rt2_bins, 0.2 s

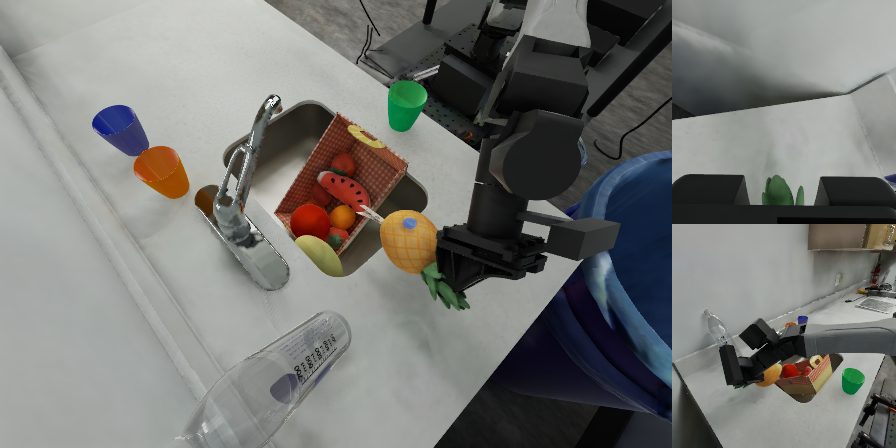R 570 308 105, 55 51 -66, 83 -31 46, 13. Camera 757 289 515, -30 -33 -89, -74 67 0

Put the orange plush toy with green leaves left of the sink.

0 124 149 127 127 123 144 255
